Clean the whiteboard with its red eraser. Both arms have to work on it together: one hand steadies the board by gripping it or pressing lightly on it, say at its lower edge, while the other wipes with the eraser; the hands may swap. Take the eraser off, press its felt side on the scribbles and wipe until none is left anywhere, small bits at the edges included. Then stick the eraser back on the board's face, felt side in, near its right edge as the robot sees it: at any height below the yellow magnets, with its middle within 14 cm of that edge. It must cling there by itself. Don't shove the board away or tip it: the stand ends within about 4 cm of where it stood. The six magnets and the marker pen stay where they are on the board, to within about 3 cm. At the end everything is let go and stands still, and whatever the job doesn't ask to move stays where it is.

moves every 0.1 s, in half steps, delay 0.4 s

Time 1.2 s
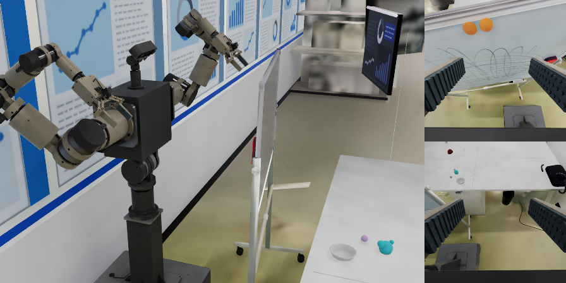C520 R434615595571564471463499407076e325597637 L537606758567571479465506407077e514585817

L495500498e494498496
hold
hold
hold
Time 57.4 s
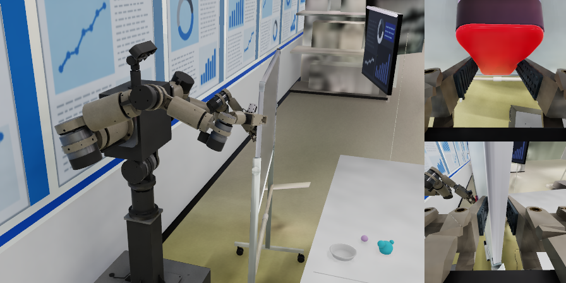C520 R548637681545526585588502453021e452602627 L566709797559580487479500402050e515695845

L494502472
L495502474
L495504474e498510465
L494504472e495512463
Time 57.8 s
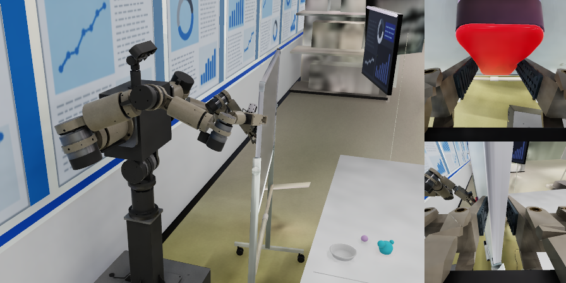C520 R548637681545526585588502453021e452602627 L565710792559580487479500402050e517695840

L495504481
L496502482
L495502476
L494504472
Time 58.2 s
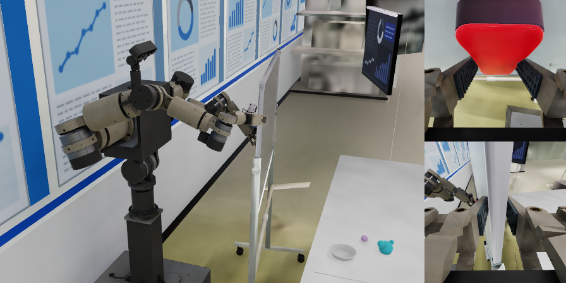C520 R548637681545526585588502453021e452602627 L564711786559580487479500402050e517696834

L494504472
L495502474
L495502474
L495504474
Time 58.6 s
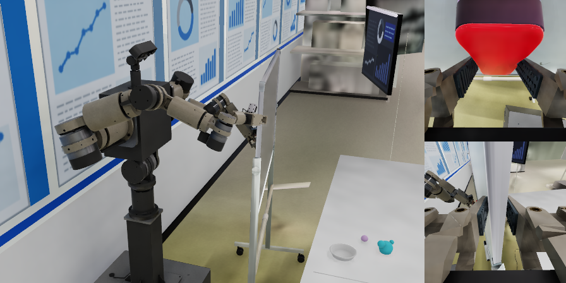C520 R548637681545526585588502453021e452602627 L563711781559580487479500402050e517697829

L495504474
L496502482
L495502481
L495502474
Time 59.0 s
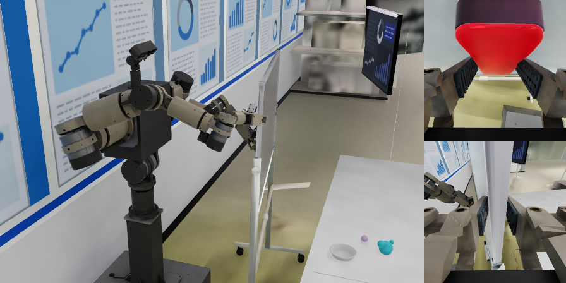C520 R548637681545526585588502453021e452602627 L562712775559580487479500402050e518696824

L495500474
L495500474
L494502472
L494502472
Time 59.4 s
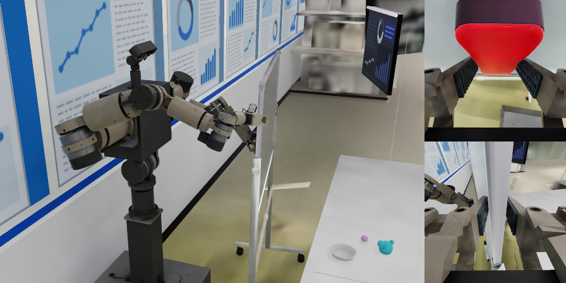C520 R548637681545526585588502453021e452602627 L561712770559580487479500402050e518696820

L495502474
L495502474
L496500482e511488494
L496500482e513486495
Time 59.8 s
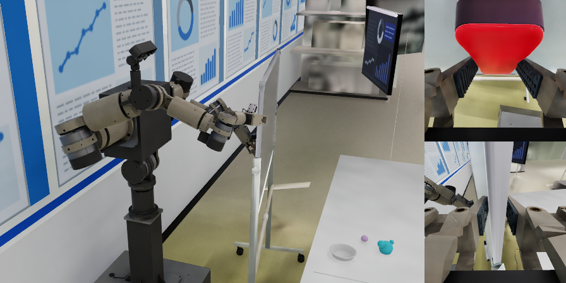C520 R548637681545526585588502453021e452602627 L560713765559580487479500402050e518696815

L495500476
L494500472
L494500472
L495500474
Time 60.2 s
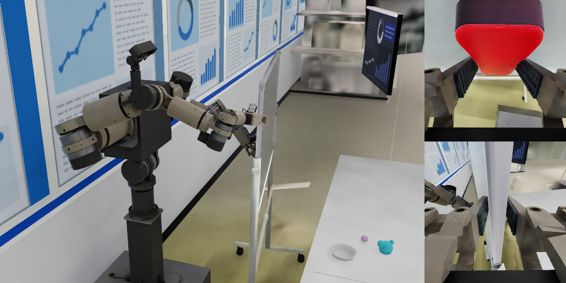C520 R548637681545526585588502453021e452602627 L558713760558580487479500402050e519694812

L495500474e510484486
L494500472e510482488
L497498474
L496500482
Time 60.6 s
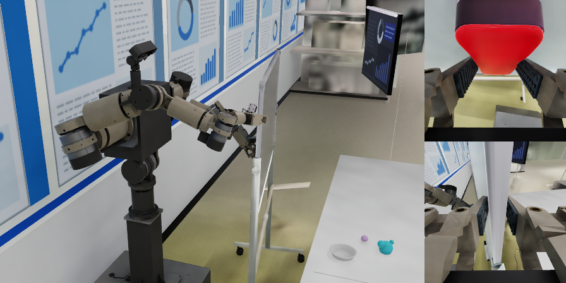C520 R548637681545526585588502453021e452602627 L557713754559580487479500402050e519692808

L496498482
L495498476
L495498474
L495498474
